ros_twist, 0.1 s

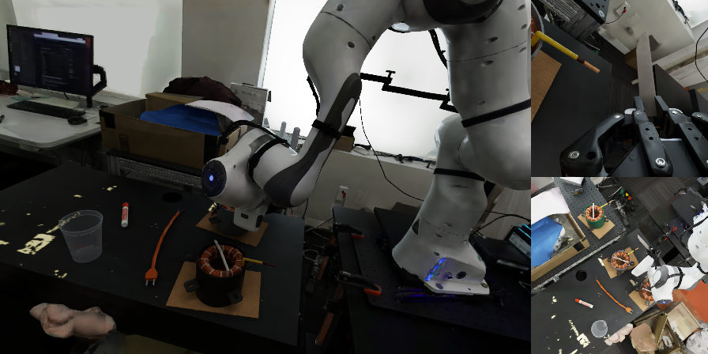R 372 -88 173, -45 -74 -50, -70 -5 71, 19. Camera 406 577 572, 6 -90 -44, -98 -14 16

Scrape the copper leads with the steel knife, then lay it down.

twist: {linear: {x: 0.000, y: 0.000, z: 0.000}, angular: {x: -0.01, y: -0.02, z: 0.01}}
gripper: {position: 0.000}
